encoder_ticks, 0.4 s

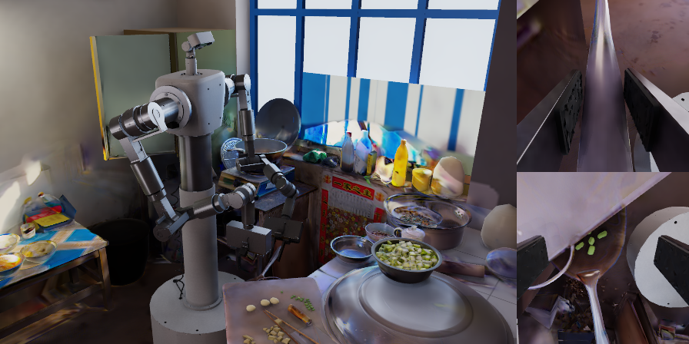R joints 112 -94 -85 -95 -6 117 92, 363 -299 61, 0 1 -100, -99 15 0, 80. L joints -99 -99 137 -70 -45 50 62, 394 -81 -8, -1 -78 -62, -100 1 0, 30. Camera 904 -1674 986, -32 88 -34, 94 34 0
3323,977,1087,962,1980,3380,3099,80,917,916,3610,1255,1536,2612,2754,30

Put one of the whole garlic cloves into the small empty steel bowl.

3358,982,1091,992,1974,3387,3098,80,917,916,3610,1255,1536,2612,2754,0
